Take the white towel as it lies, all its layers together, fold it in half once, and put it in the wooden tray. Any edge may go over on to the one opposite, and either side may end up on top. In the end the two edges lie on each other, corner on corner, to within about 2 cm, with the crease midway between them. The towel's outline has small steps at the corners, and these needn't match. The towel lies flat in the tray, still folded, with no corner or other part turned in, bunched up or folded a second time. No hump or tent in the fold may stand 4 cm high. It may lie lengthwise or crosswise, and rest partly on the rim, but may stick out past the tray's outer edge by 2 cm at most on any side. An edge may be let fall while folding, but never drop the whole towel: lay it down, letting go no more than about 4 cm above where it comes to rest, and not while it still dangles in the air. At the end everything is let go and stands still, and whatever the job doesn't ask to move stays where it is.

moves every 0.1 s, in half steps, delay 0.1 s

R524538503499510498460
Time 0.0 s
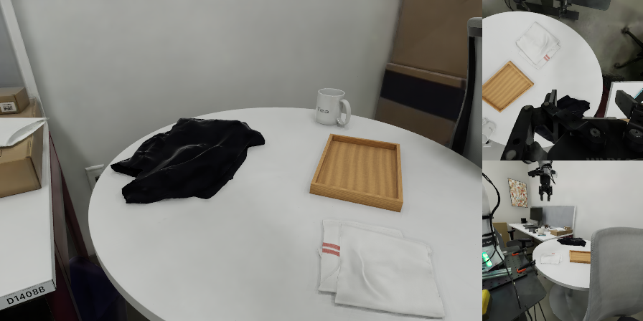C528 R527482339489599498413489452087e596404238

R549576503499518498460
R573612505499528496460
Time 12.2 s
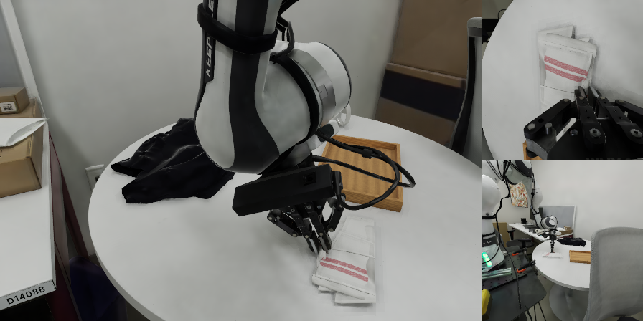C528 R537594353540591487413542527010e532439294

R498486507
R498462507
R499426511
R504390513
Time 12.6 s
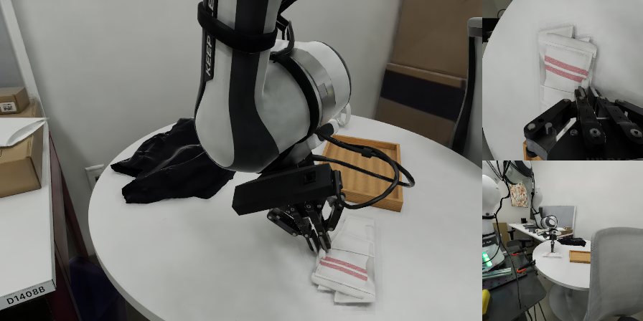C528 R536593354539591488413541527010e532439294

R513368513
R518358509
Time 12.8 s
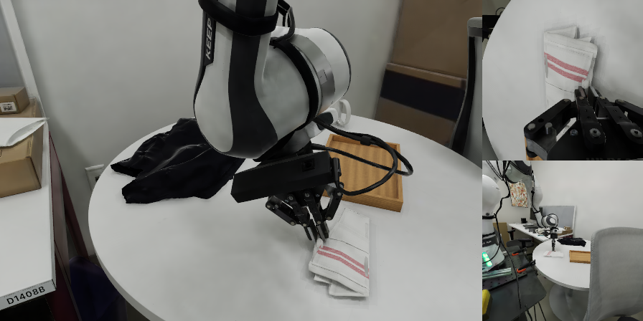C528 R536586358539591489413540528010e534435293

R520388496
R520424483495496497490
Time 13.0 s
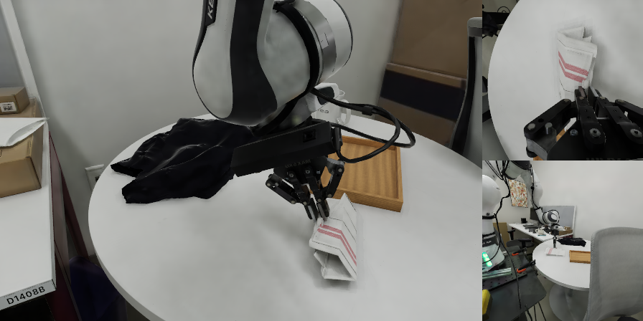C528 R536578361538592489413540528010e537431291

R520456472496496495490
R519474468496496495490
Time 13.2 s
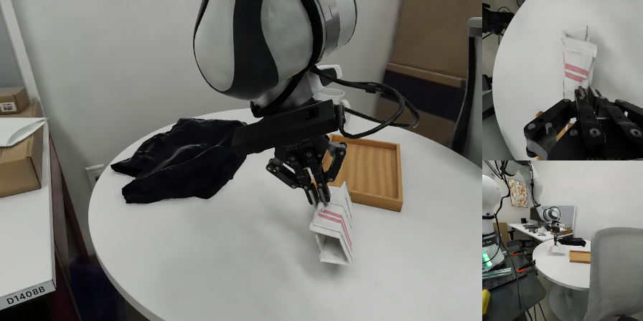C528 R536575361537592489412539528010e539429291

R520478470496496493490
R517476475496496495490
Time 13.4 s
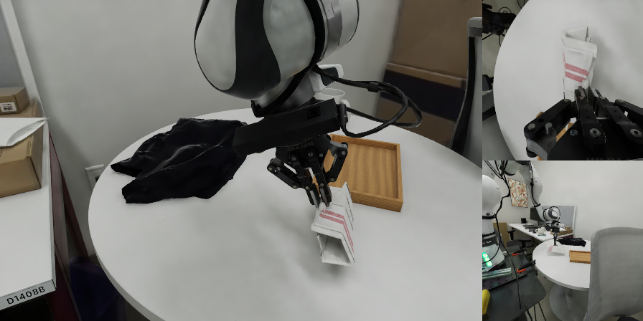C528 R537576360538592489413540527010e539428290

R512476479
R508478485
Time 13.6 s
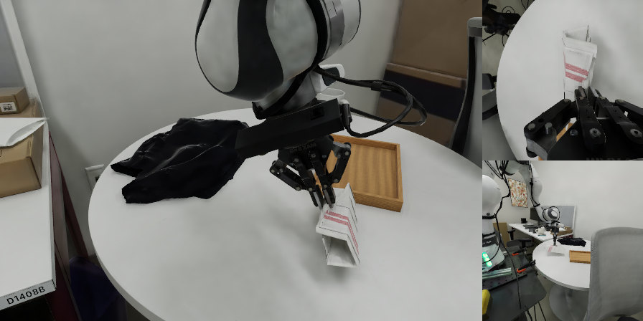C528 R538574358540591488413542526010e540428289

R503486491
R501492497
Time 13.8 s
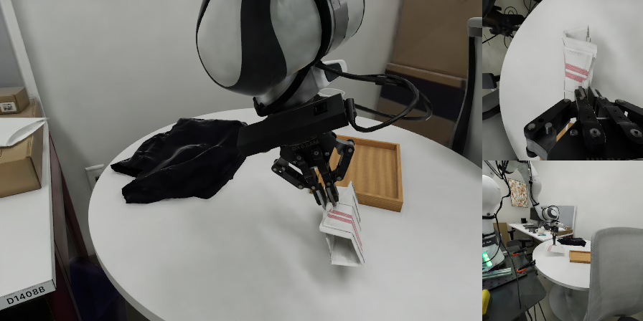C528 R538573357540591488413542525010e541426288

hold
R501504504
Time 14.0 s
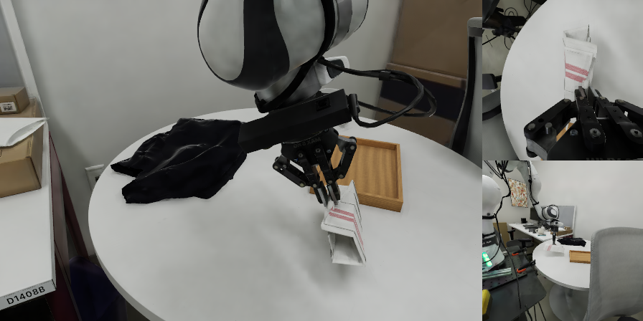C528 R538572357540591488413541525010e541425288

R499506504
R499506504
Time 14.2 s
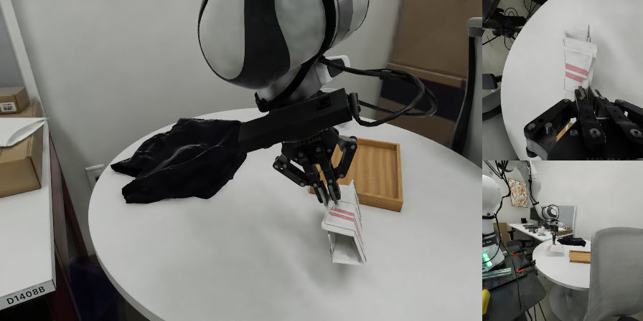C528 R538572357540591488413542525010e541425288

R499506504
R499506504
R499506504
R499506504
R499506504
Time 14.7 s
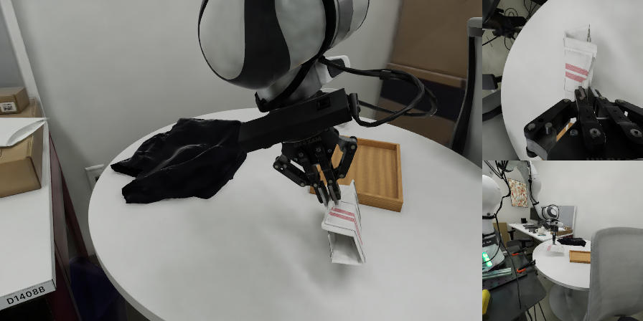C528 R538572357540591488413542526010e541425288

R515498533
R531490561502502499490
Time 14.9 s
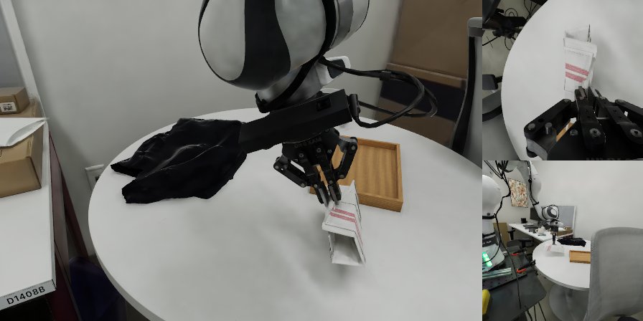C528 R539572357540591488413542526010e541426288

R550482595
R564478618
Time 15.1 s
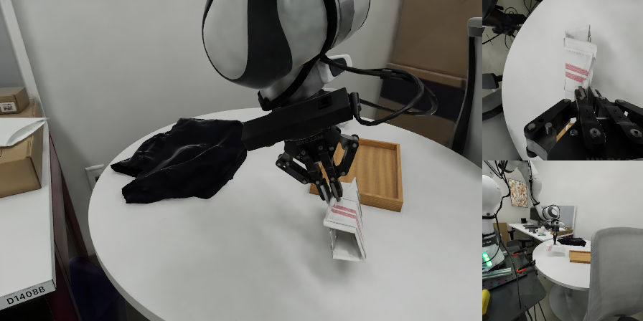C528 R541571362540591489414542528010e542426290

R573480632497500499490
R575482637
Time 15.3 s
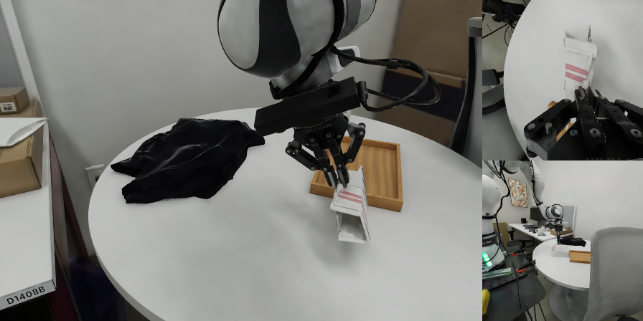C528 R547569371540591489414541530010e543428294

R574488640
R571494639496496499490
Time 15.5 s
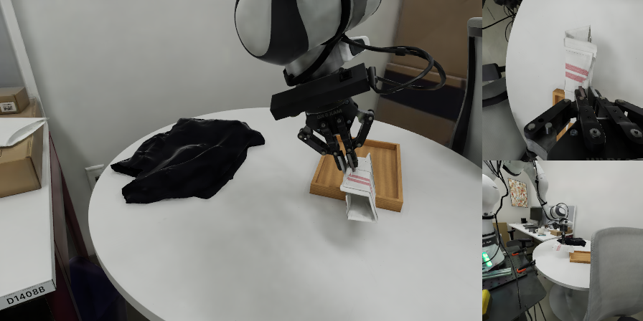C528 R553567381540591488414541531010e545430299

R569500639
R567506638494498500490
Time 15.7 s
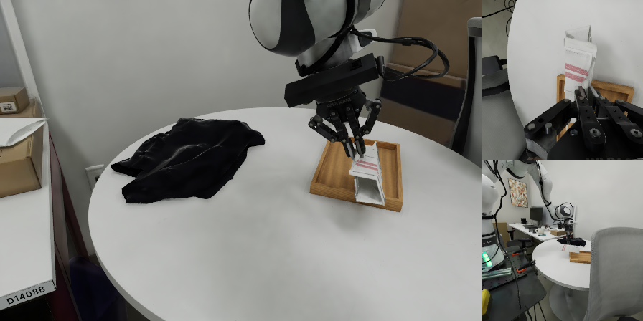C528 R558567388540591489415542531010e546432303

R563514639494498502490
R559522640494498502490
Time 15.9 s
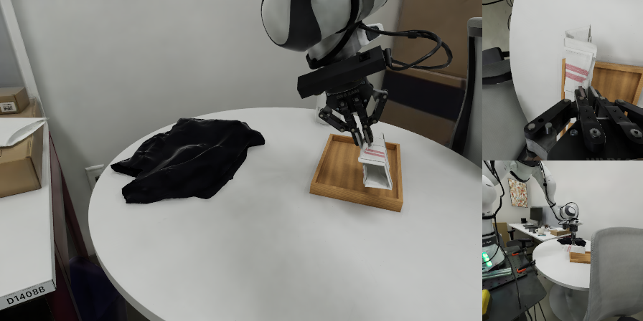C528 R567566400542590488416543532010e548438309

R551542635495498504490
R545562630493498504490
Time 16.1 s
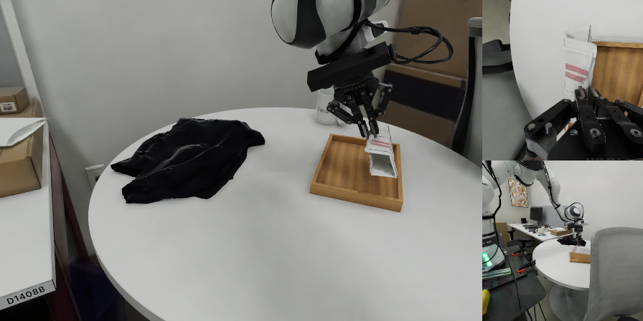C528 R573566410542590488416544533010e550444315

R512592599494496506490
R482616573494496506490
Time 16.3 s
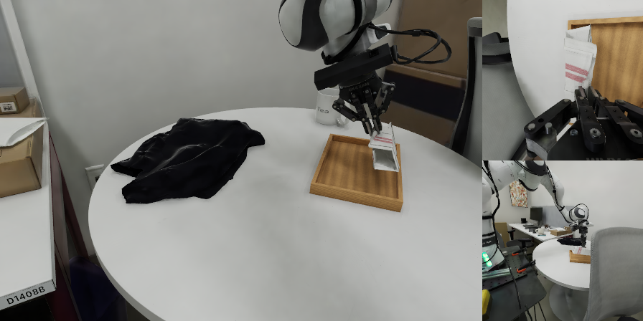C528 R577570418542590487417544534010e552451321

R451616550496494506490
R433604539496494506490
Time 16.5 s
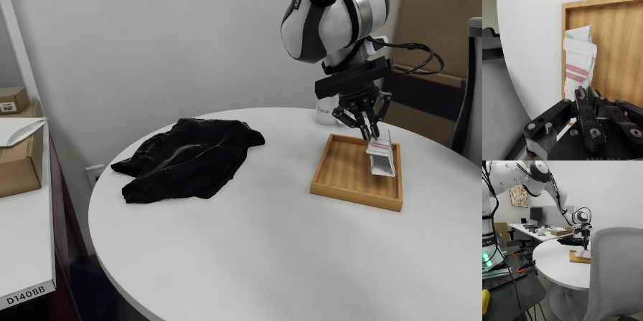C528 R576579421542590487416544533010e553459325

R431580533497496505490
R436560530
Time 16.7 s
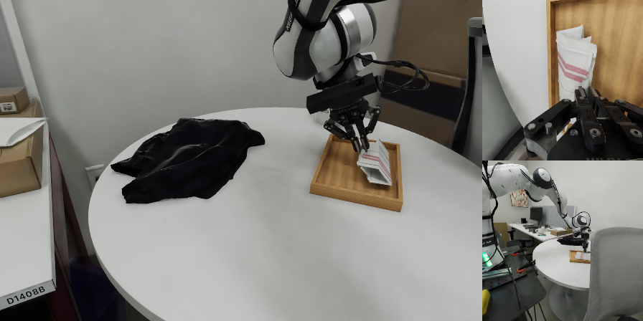C528 R572585423542590487416544531010e552466327

R455538523
R470524516498500507490
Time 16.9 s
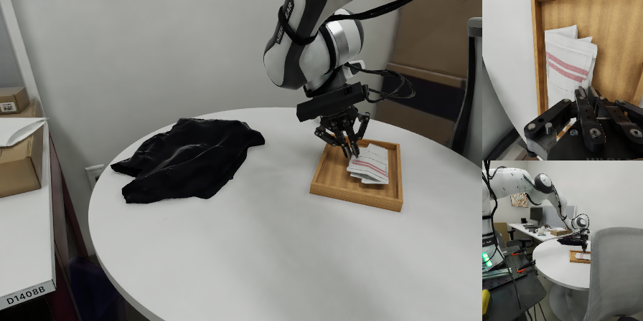C528 R568589424543589488416545531010e552471327

R480514511498502507490
R485508507496502508490
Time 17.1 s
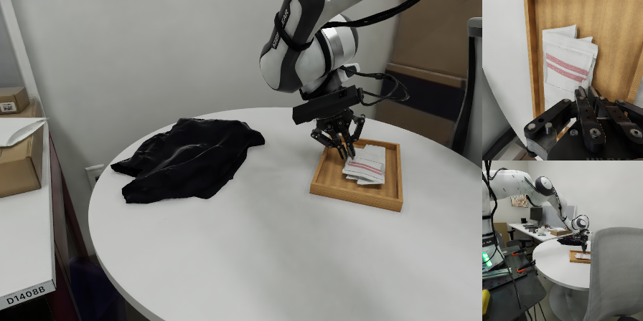C528 R568589425543589488416545530010e552472328

R484508503496502508490
R484508501496502508490
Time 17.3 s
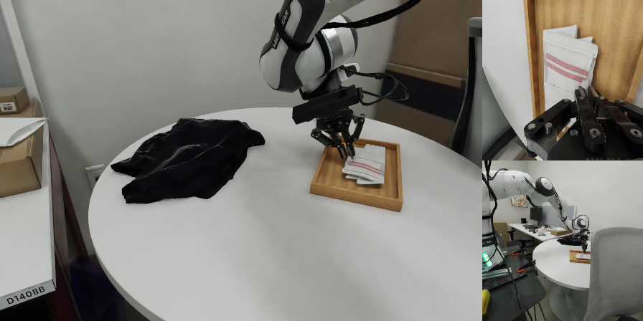C528 R568589426543590487416544531010e553473328

R485510501498500507490
R489508499
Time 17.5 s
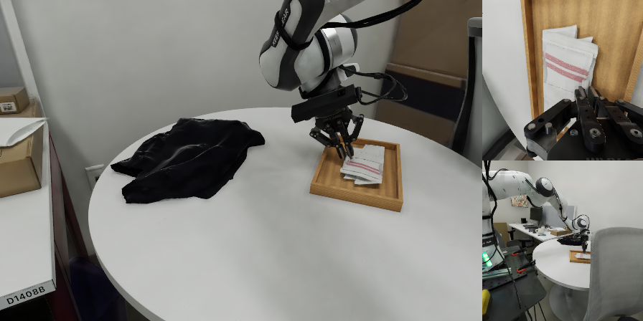C528 R567589426541590487416543532010e553474328

R496504499
hold
